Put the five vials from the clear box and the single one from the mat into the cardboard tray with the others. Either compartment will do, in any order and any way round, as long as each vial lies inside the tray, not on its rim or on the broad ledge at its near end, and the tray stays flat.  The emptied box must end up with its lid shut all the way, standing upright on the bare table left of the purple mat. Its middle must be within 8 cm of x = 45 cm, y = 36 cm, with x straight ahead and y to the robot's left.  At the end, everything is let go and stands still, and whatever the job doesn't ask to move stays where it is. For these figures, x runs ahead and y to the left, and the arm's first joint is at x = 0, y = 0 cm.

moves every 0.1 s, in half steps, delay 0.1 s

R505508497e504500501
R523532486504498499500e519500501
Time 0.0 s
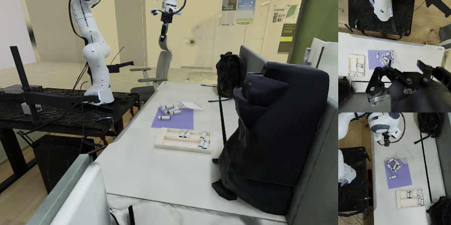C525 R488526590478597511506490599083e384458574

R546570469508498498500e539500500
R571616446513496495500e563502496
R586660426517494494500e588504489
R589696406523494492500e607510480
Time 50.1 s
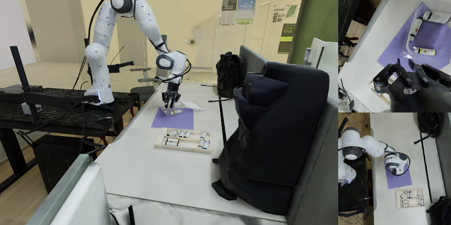C525 R500624546479597491581523554031e435475572

R470484591493532506500
R473486563495526503500
R474486560497526503500
R474488558497524503500
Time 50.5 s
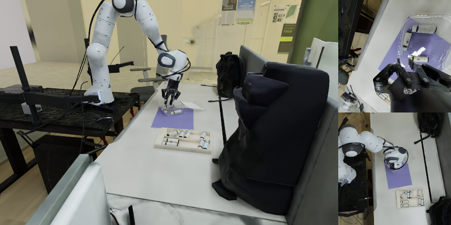C525 R498623557476596489586527544031e434474576

R474488560499524504500
R478488549499520504500
R479488547501520502500
R482488542501518502500
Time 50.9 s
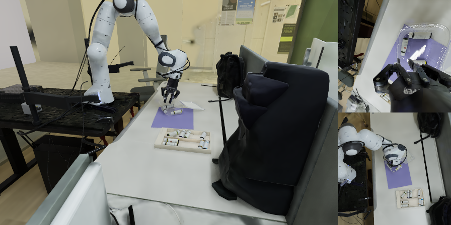C525 R497623564474596489588529537031e434474578

R484490541502518501500
R483490539503518503500
R483490538503516503500
R484490535503516503500
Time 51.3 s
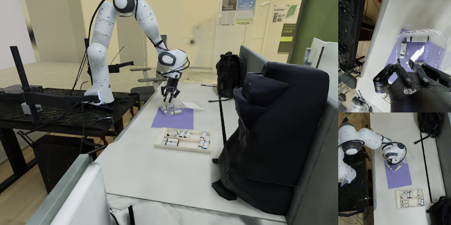C525 R496623567473596489590529533031e433474579

R487490537502516501500
R489488536502516501500
R490488532502514501500
R490488525502512501500
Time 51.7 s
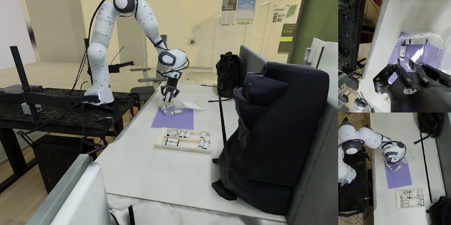C525 R496623570472595489591530530031e433474580

R490490519502510501500
R490490517502510501500
R490490517503510503500
R490490517503510503500
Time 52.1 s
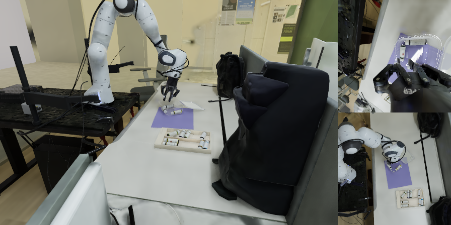C525 R495623571472595490591530529031e433474580

R493492514502508501500
R496494509
R497496505
hold
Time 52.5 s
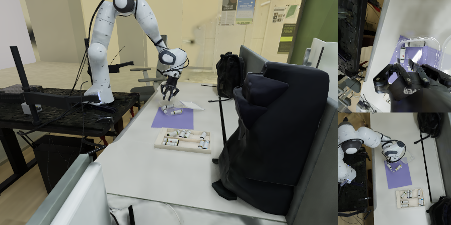C525 R495622573471595492592530526031e432473581

R498502499
R497502497
R497502497
R497502497
R497502497
R497502497
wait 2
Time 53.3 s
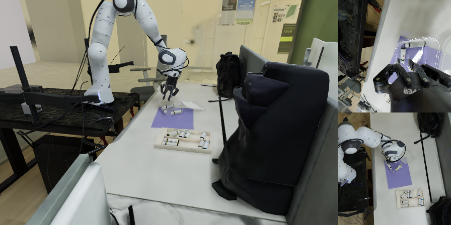C525 R494622573470595492592531525031e432473581

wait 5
R500526506
R499554511
R499552511
R497564511
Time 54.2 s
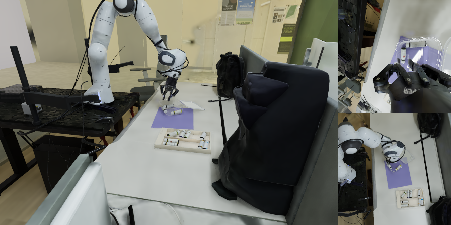C525 R494624573471595492592530525031e433474581

R499566511
R501554510
R500552508
R502550506
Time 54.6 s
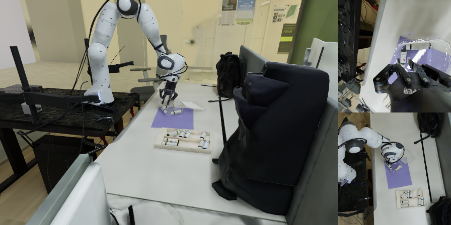C525 R492631574471595491592531525031e437477582

R502548506
R503538505
R502536506
R502534506
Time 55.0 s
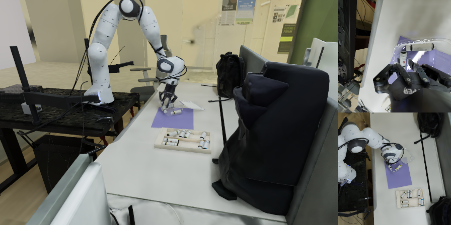C525 R492635574471595491592530525031e439479583

R502530506
R502530506
R502530508
R506528509
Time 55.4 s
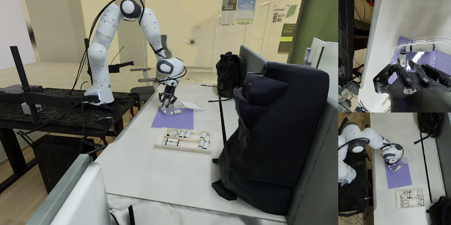C525 R491637574471595491592530525031e440480584

R508528508
R510524508
R510522508
R510518508
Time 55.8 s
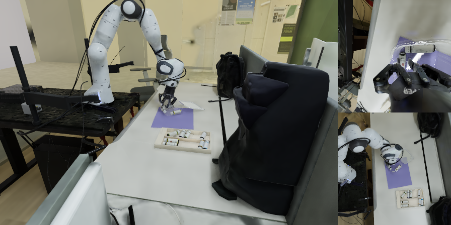C525 R491639574471595491592530525031e441481584

R510518508
R510516506
R509514504
R509512502502498501469
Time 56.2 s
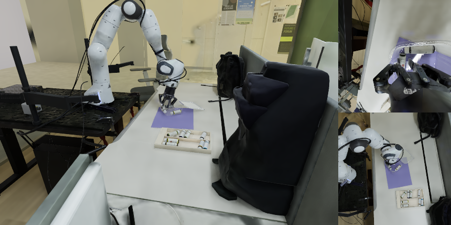C525 R491640575471595491592531525031e442482584

R506508500502498499469
R504502501502500499472
R500500500500500500477
R500500500500500500477
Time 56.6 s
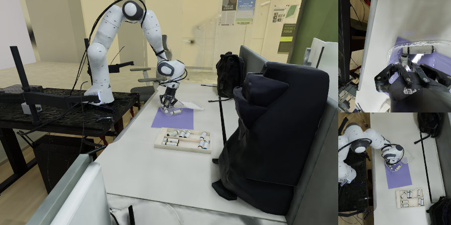C525 R492641575471595492592530525023e443483584

R498500501500500500477
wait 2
R496472499
R493442496
R497414497502492499490
R497388497503486497490
R497378482503478497490
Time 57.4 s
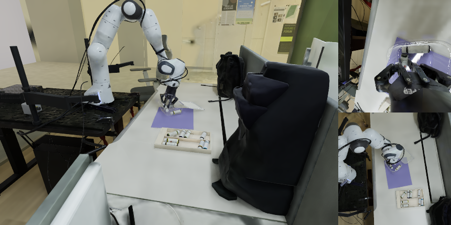C525 R494637575472596493592529527023e441481583

R495378466503472497490
R492406438501470498490
R492432415501472498490
R495460400501474498490
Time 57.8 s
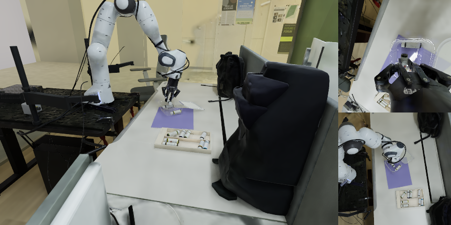C525 R498624572476597493589525539023e434474580

R497476393499474498490
R501484394499474498490
R509486399499474496490
R514488401501474496490
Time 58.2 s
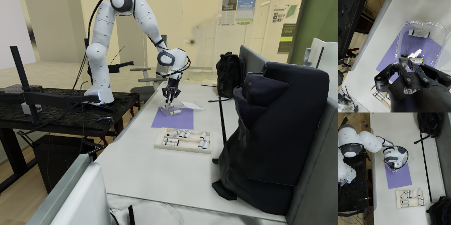C525 R499621558478597493584522550023e433473574

R517490400501474496490
R521492397499474496490
R525494396499474496490
R525496396499474496490
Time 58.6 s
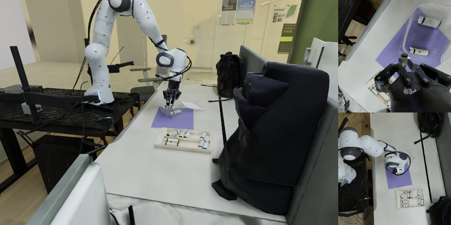C525 R502621544482598494578518560023e434473570

R525496396499474496490
R525496398499474496490
R528496400499474496490
R528498402499474496490
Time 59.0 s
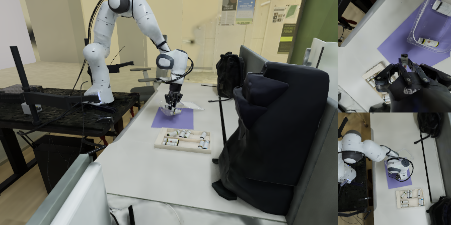C525 R505621529485599494570515570023e436475564

R529498404501474496490
R529498406501476498490
R532498407503476497490
R534498408503476497490
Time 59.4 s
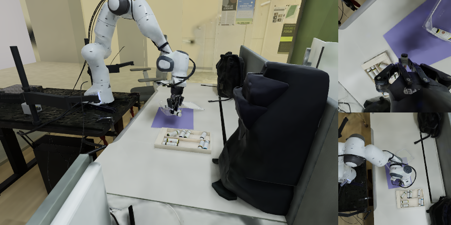C525 R509621515488599493561513578023e438478559

R533498411505476497490
R533498411505478497490
R533498411505478497490
R531498411505478497490
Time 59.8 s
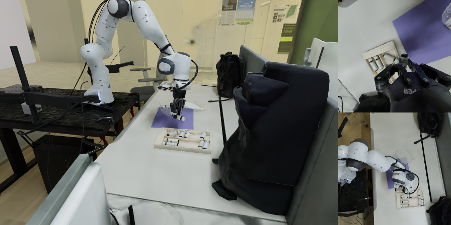C525 R513622500492599494551509585022e440482552

R531498411506478498490
R531496411506476498490
R533496411506476498490
R533496411508478498490
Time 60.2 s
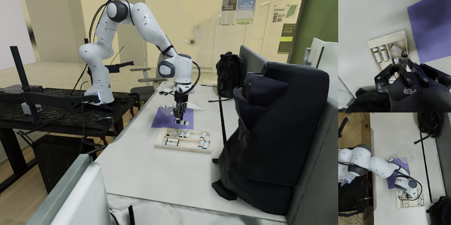C525 R516622486495600495541506591022e442487544

R533496411508478498490
R533496411508478498490
R534496410506476498490
R535502412506476498490
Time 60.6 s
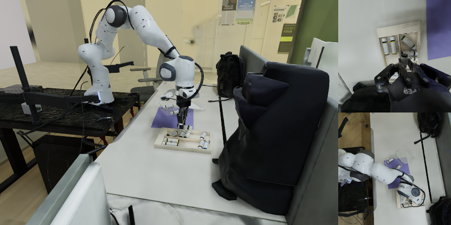C525 R520623473498600498530503595022e443493536

R534508417506476498490
R530524432506482498490
R527536445504488499490
R520548466502492501490
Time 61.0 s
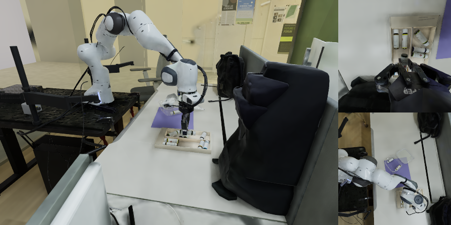C525 R523625461500600500519500598022e444501528

R518550481
R514536492
R511524495
R507514496
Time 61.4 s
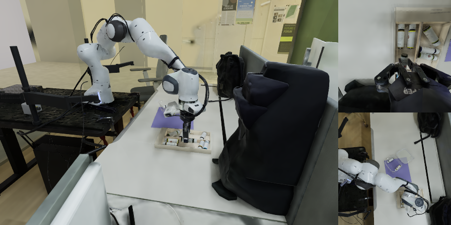C525 R524634458499600501517499599022e446509525

R505506495
R503504497
R503504497
R503504497
